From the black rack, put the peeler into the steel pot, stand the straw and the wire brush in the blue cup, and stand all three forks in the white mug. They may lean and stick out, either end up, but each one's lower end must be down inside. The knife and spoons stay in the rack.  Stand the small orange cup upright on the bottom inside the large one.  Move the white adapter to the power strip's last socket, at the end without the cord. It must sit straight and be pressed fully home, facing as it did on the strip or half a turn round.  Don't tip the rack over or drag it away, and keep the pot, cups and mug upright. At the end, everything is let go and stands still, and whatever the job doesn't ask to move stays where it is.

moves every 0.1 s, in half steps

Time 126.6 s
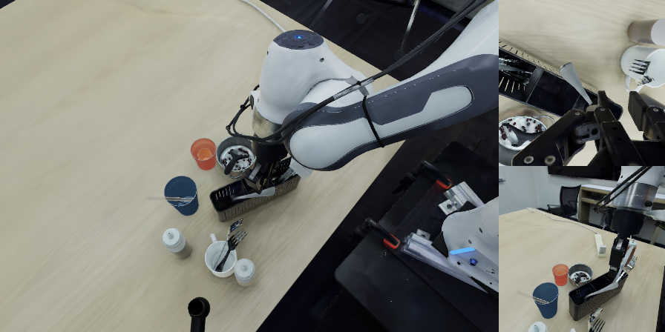C564 R506670321486596475445471421026e615550307

R605486553496524515500
R605488553498524514500
R603490551498522514500
R601494552498522514500
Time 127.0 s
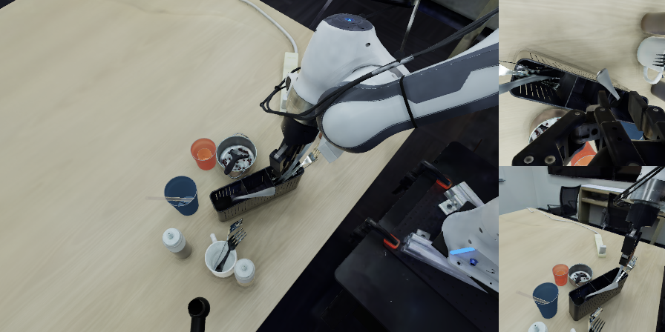C564 R518668330478595476437468430026e626547305

R601496554498524514500
R599498554498524514500
R599502554498524514500
R597504554500524516500
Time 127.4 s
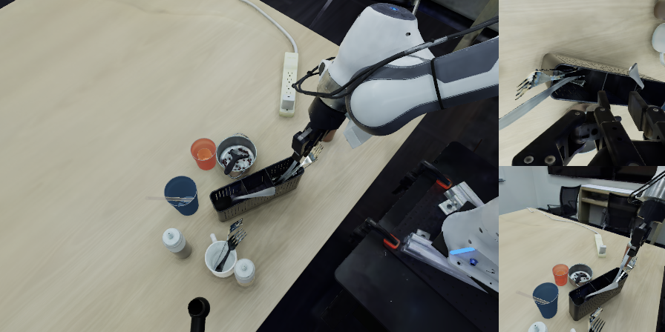C564 R529668339470593479429464439026e635546302

R595506554500524516500
R591510551500522514500
R582514544500520512500
R570514536500516512500
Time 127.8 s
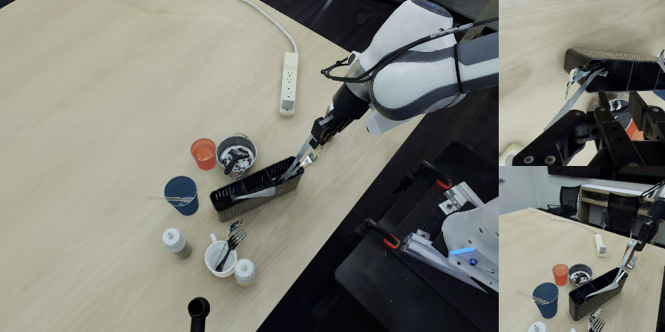C564 R539670348463591483424460449026e641545301

R552510521501510510500
R541514516501508508500
R535516515501506508500
R533520515501506508500
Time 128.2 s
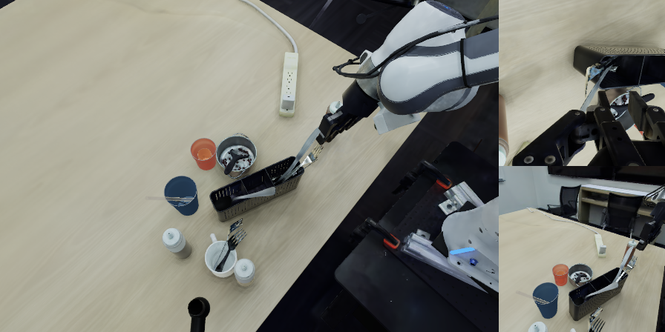C564 R543671351461590484423458453026e643545300

R531520516503506508500
R528520514503504506500
R526520512503504506500
R524520511503504504500
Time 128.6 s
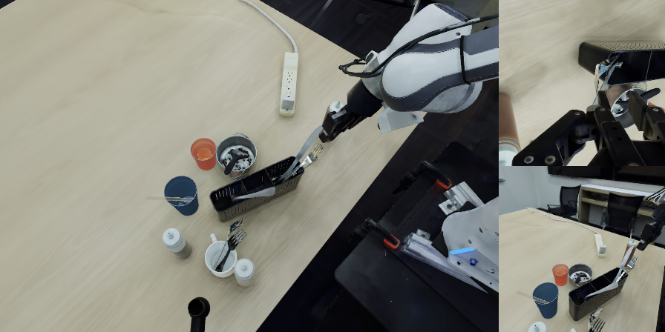C564 R546673353458590486422456455026e643545301

R524522513501504504500
R522520509
R517518508
R515516504
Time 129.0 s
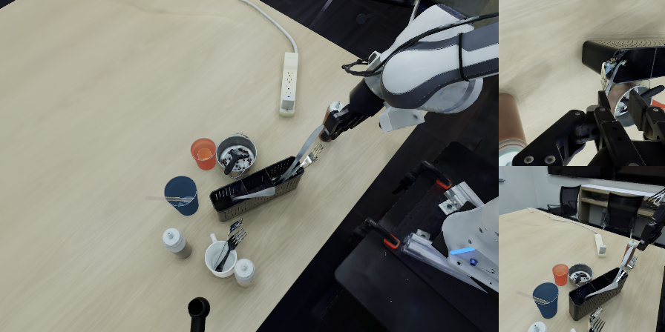C564 R547674354457589486421456457026e643545302

R512512502
R512512500
R512510500
R512510500
